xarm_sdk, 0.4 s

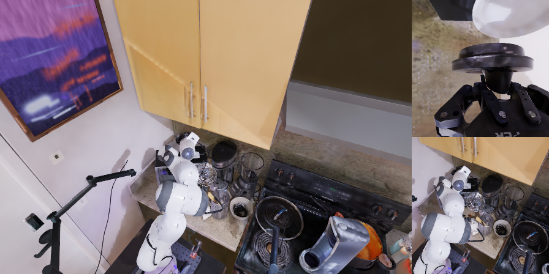R 641 230 391, 74 52 -43, -58 82 0, 32. Camera -270 -412 1354, 67 36 -66, 47 -88 0
arm.set_servo_cartesian([641.1, 230.1, 391.1, 179.9, 64.7, -144.7])
arm.set_gripper_position(327)

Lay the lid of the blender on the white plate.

arm.set_servo_cartesian([635.0, 277.6, 369.5, 180.0, 66.1, -137.5])
arm.set_gripper_position(1)
